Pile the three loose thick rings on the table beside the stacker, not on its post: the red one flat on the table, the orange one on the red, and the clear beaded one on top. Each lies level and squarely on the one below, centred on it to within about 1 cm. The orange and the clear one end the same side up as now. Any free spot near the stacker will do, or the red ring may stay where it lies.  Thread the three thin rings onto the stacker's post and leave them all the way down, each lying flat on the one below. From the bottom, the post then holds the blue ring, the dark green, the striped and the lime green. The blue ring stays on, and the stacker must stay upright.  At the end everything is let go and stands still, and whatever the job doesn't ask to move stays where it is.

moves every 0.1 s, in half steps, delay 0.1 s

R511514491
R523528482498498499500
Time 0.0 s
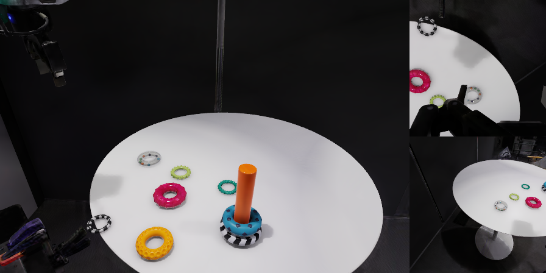C529 R407551409497599515428488569088e360457292

R550558464496496499488
R575582451496494499488
R599606436495494496481
R611620425493494496490
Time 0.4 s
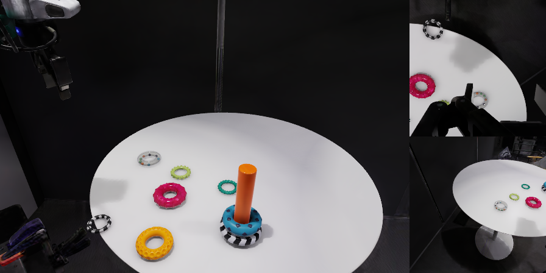C529 R412559404497599513428488568076e362456294

R614626421491492495484
R612626421491490495493
R611626423490490497490
R613626425492490498500
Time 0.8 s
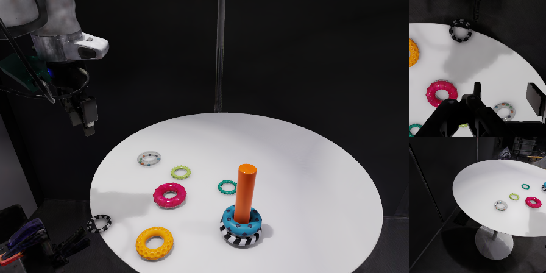C529 R427577392497600509426492567059e368454301

R613628425492490498494
R615630424490490497500
R613630423490490497500
R615632424490490497500
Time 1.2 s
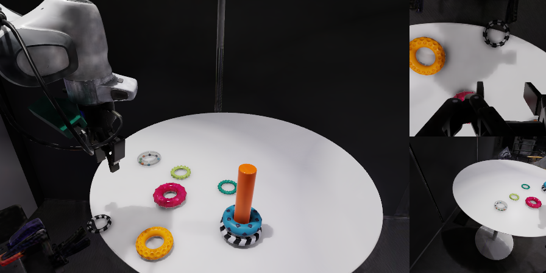C529 R442595380498600506424495565053e382453314

R608628432490490497500
R606624440490490497500
R587608459492490498500
R570594472495492496500
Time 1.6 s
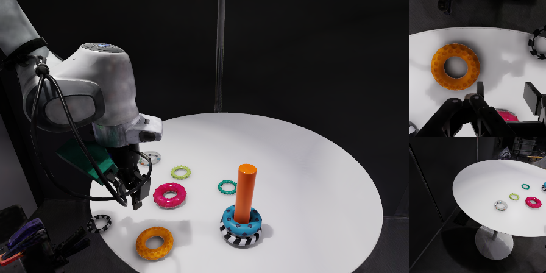C529 R455613369499600501422498563053e399457326

R548574488497494497500
R532560498
R524536504
R520518504
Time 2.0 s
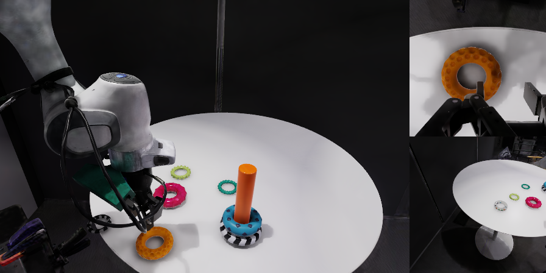C529 R460625366499600499421500561053e410463334

R519506506
R517498506
R515496505
R513498504
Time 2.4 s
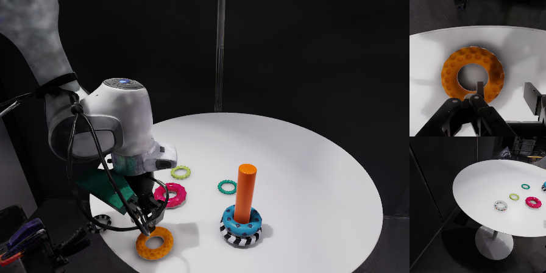C529 R461626366499600499421500561053e412464336

R511498504
R508500502
hold
hold
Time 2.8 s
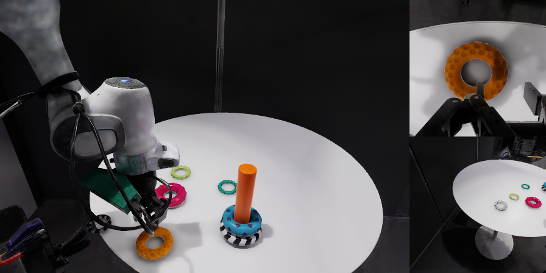C529 R462625367500600499420500560053e412464335

hold
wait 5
R499510497
R498522493
R498532493
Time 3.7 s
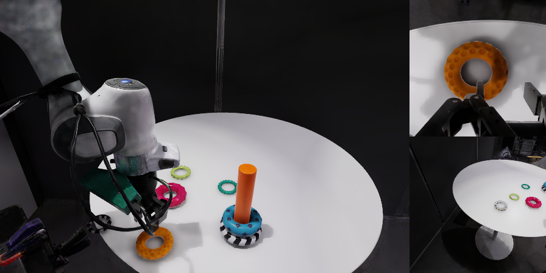C529 R463626367500600500420500560053e413464336

R497540495
R499540497
R500538500
R502528501
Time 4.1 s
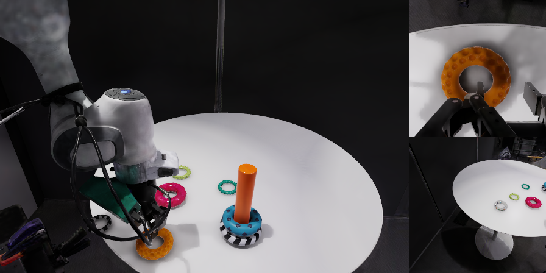C529 R462631366500600500420500560053e417467338

R502520501
R504510501
R502504501
hold
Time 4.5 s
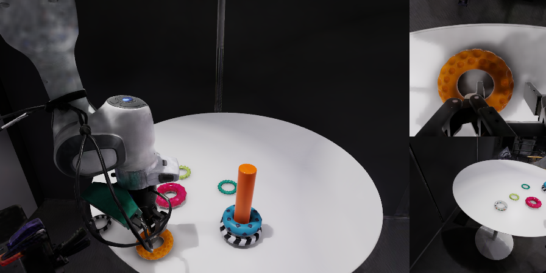C529 R462634366500600499420500560053e420469340

hold
hold
hold
R501500498500500500460
R500500500500500500460
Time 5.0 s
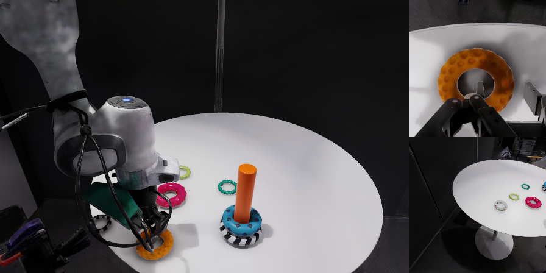C529 R462634366500600500420500560051e420470340

R500500500500500500460
R500500500500500500461
R501478504500498500472
R500456506500498500481
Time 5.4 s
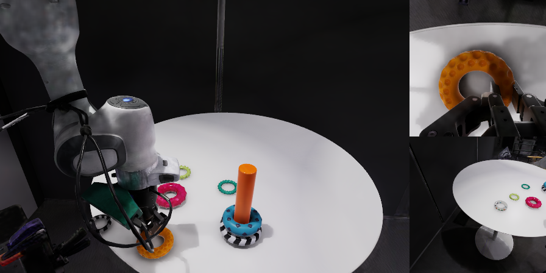C529 R462634366500600500420500560019e419469340

R503436547500492500482
R506420586499488502482
R506416630499482502490
R508422656497482501490
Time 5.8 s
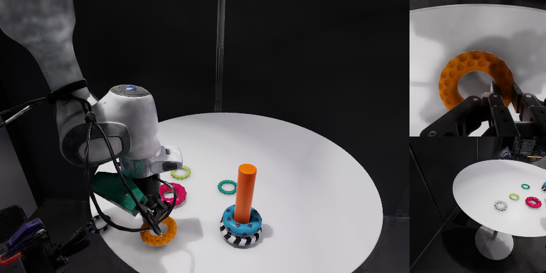C529 R464629374501600501418500557018e416467339

R509438659496482501490
R510454655493484502490
R513490616493488502490
R514524580491492501490
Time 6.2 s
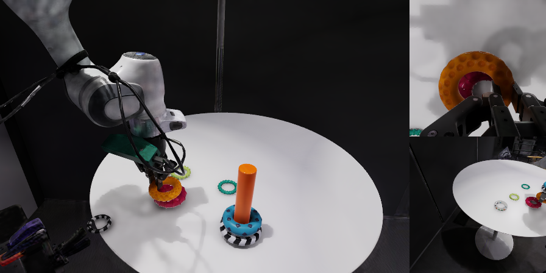C529 R465619399501600504412499548018e411467343

R511550537491496501490
R507562511491500501490
R504546501491500501490
R506526502494500498490
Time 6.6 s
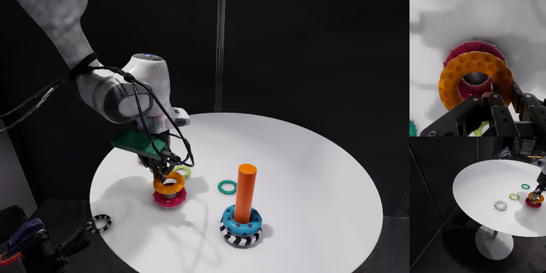C529 R466624406499600502411498545018e414471348

R505508504
R505500504
R504496501
R504498501
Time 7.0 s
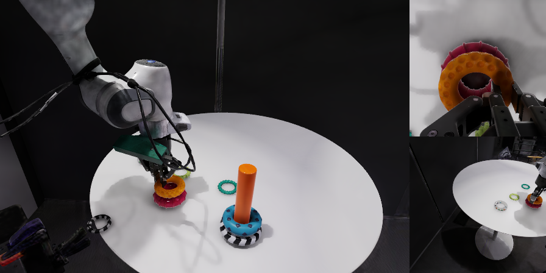C529 R466626406499600502411498545018e416473350

hold
hold
hold
hold
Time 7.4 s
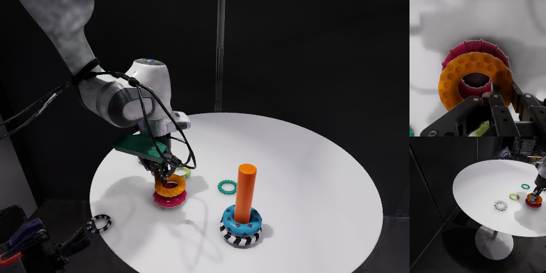C529 R466626406500600501411499545018e416473350

R501500496
hold
hold
hold
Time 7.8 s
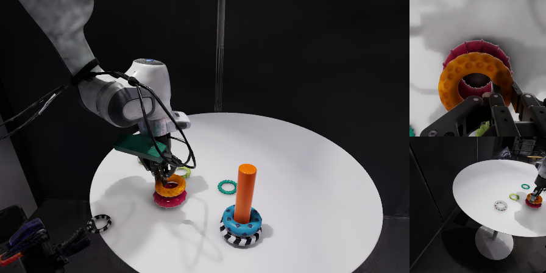C529 R467626406500600500411500545018e415473350

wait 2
R497502497
R497502495
R496506494
R496510492
R496514492
R497516495
R499512496
